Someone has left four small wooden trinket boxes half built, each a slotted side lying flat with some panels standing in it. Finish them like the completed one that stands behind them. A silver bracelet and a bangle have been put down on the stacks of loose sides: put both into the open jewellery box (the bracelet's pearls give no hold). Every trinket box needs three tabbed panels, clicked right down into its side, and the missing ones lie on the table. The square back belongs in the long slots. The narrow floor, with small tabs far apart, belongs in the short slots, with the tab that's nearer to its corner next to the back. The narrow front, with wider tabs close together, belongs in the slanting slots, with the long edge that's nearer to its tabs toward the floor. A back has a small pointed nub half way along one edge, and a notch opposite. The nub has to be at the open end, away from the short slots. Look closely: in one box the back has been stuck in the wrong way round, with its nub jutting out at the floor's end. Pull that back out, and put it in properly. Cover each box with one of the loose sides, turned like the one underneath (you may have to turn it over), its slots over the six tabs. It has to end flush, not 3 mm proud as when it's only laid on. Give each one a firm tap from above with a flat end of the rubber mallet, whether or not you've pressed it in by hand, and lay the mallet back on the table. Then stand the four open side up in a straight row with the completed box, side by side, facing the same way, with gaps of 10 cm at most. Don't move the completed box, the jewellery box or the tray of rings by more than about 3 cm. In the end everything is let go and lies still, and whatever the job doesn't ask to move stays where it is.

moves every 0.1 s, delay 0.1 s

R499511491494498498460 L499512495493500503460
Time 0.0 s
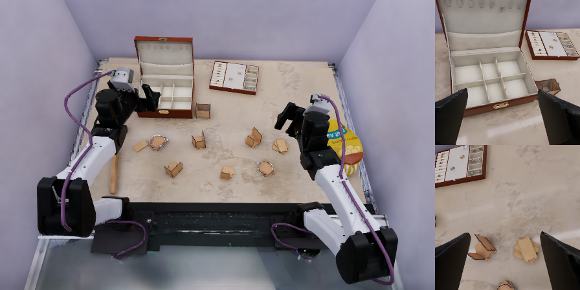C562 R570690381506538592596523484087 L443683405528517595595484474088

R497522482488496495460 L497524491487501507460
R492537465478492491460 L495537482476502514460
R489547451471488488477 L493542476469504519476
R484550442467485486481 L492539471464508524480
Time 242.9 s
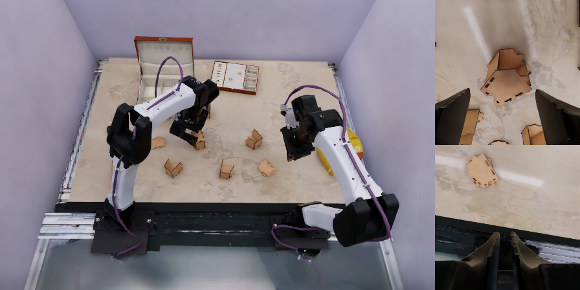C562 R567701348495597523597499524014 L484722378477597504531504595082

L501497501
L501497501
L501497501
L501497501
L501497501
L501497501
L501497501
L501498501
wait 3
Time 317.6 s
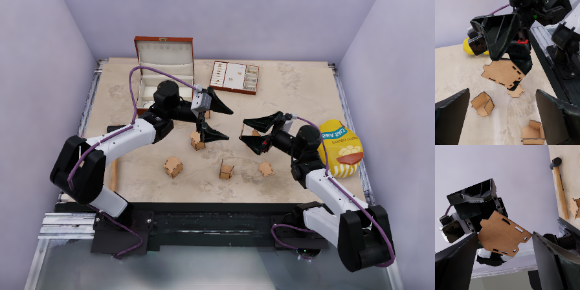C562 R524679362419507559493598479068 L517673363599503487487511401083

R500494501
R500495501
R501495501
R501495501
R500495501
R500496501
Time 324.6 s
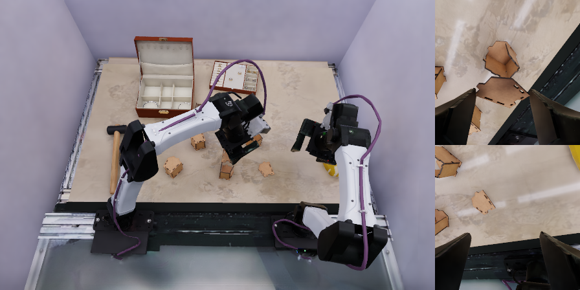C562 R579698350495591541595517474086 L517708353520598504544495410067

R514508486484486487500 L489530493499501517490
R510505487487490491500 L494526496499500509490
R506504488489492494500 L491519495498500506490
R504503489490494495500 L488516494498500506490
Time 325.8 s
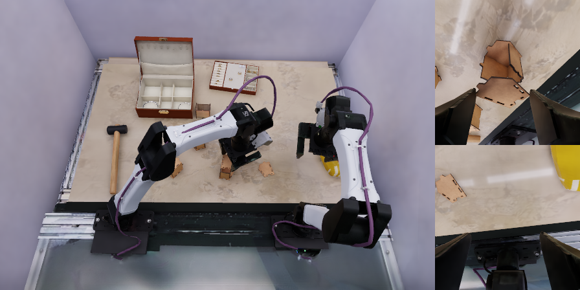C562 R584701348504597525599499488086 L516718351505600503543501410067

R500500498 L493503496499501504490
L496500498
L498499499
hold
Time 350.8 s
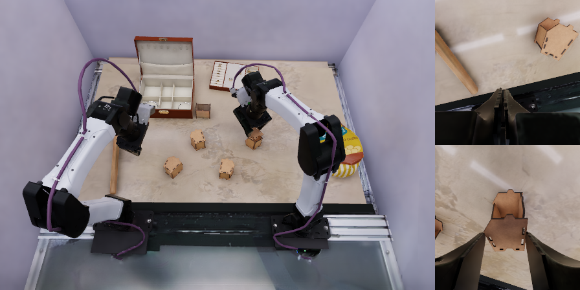C562 R539717383488598518581499559050 L439702352506597524596502471003

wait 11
R501501500501501500490
R502503500503501500490
R503505499503502500490
R504506499503502500490
R502504501503502501490
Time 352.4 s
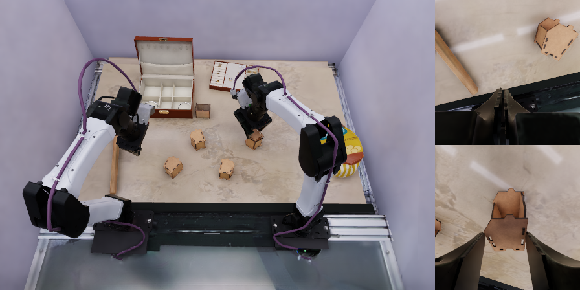C562 R540719382488598518581499559050 L439702352506597524596502471003

R502505502
R501505502
R500503503
R499501503
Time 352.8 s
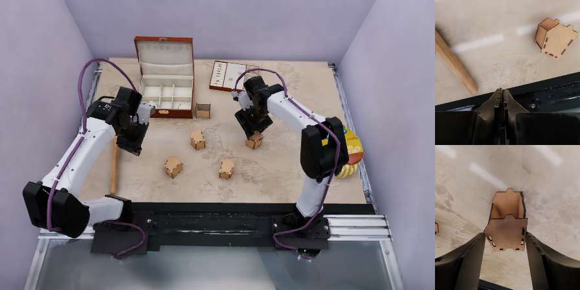C562 R540720381487597519581499558050 L439702352506597524596502471003

R499500502
R500500502
hold
hold
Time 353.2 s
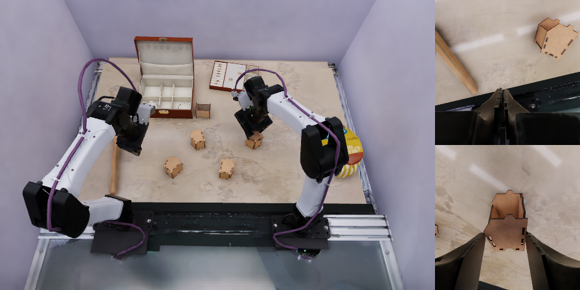C562 R540721382487597520581499558050 L439702352506597524596502471003

hold
hold
hold
hold
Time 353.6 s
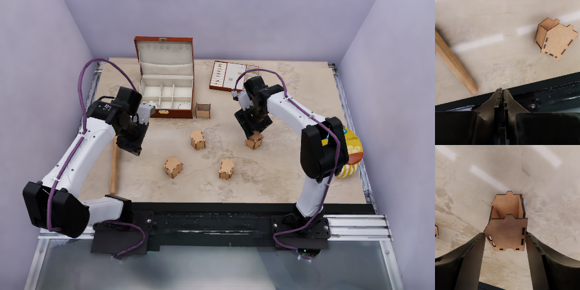C562 R540721382487597520582499558050 L439702352506597524596502471003

hold
hold
R501500501501500499490
R501501501
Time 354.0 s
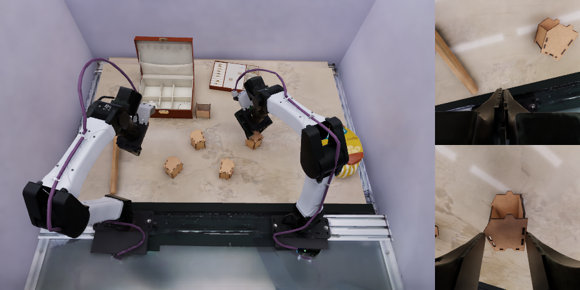C562 R540721382487597521582499557050 L439702352506597524596502471003

R501502501
R500503500
R499504500
R499504500
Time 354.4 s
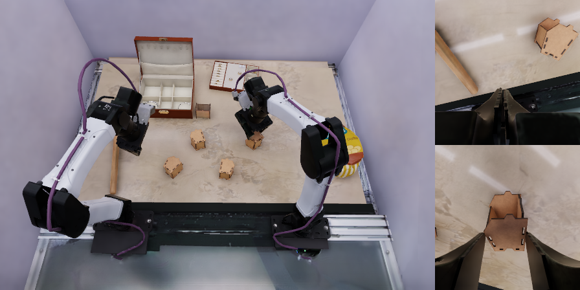C562 R541721382488597521582498557050 L439702352506597524596502471003

R499504501
R499503501
R499504500
R499504500
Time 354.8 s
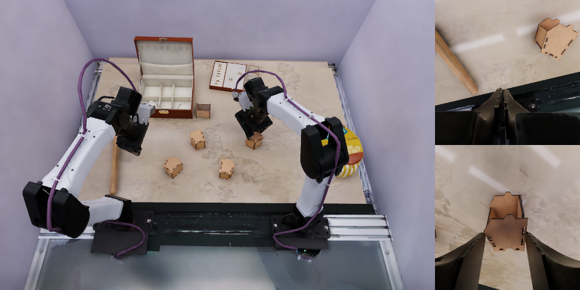C562 R541722382488597522582498557050 L439702352506597524596502471003

R499504500
R499503500
R499503501
R499503500
R499503501
R499503500
R499503500
R499503500
R499503501
R500503500
R500503501
R500502501
R500503499499499499516
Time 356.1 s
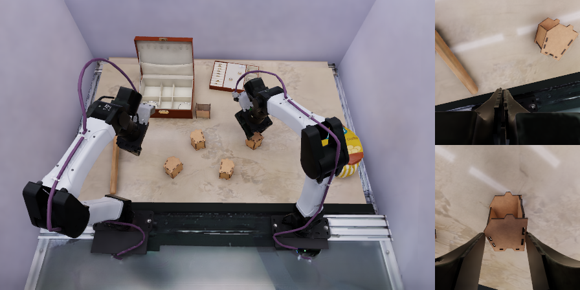C562 R541722382488597522582498557050 L439702352506597524596502471003

R500503498498499499516
R501498496497499499515
R503492493495499498500
R504490492494499498500
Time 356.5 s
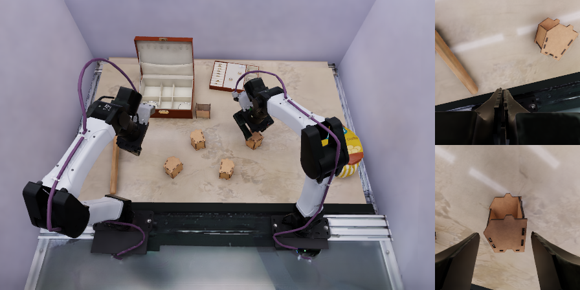C562 R540722382487597522582498557065 L439702352506597524596502471003

R504487492493499497500
R502487497495499498500
R501489500496499499500
R501493498496499499500
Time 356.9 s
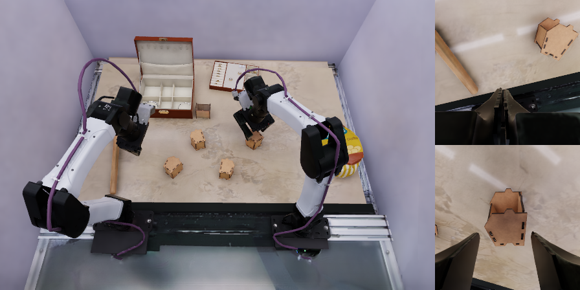C562 R541720382488597520582498557065 L439702352506597524596502471003

R502494497496499499500
R502494497497499499500
R501494498
R501494499
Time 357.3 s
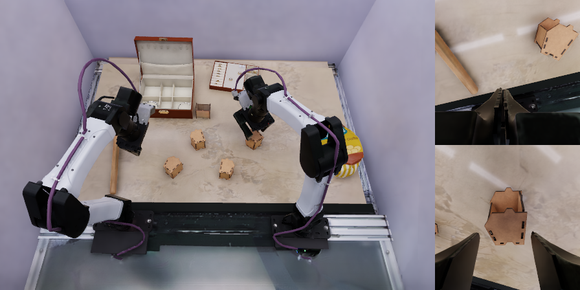C562 R541720382489598519582498557065 L439702352506597524596502471003

R501494499
R501494499
R501497498
R502499497
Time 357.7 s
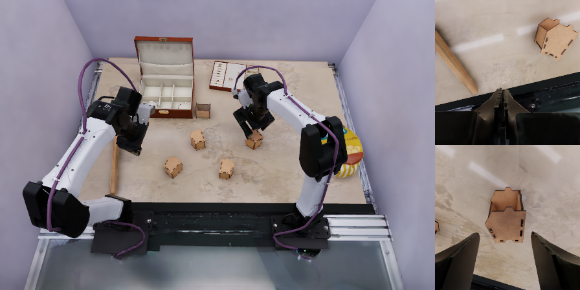C562 R541718382489598519582498557065 L439702352506597524596502471003

R501501498
hold
hold
hold
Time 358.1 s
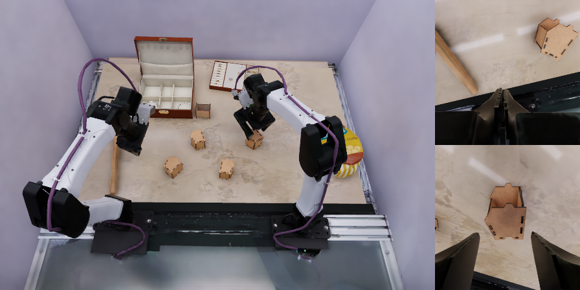C562 R541718381490598517582499558065 L439702352506597524596502471003

hold
hold
R499499502501500501460
R499498502500500501460
R498498502500500501460
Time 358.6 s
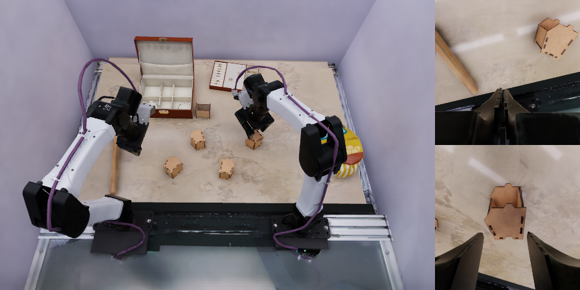C562 R541718381490598517582499558041 L439702352506597524596502471003

R498498502500500501480
R498501500500500500484
R499504498499500500494
R499506498
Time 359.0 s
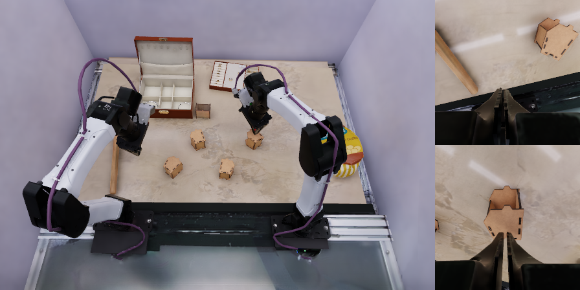C562 R541718382489598518582498557004 L439702352506597524596502471003

R499506498
R499507498
R499507498
R502520491495500498500
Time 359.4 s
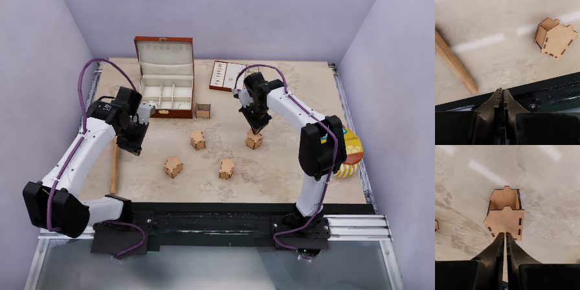C562 R541718382490598518582498557003 L439702352506597524596502471003

R505533483490500497500
R509549472484500494500
R513559461479500492500
R515561456477500492500
R519571447473500490500
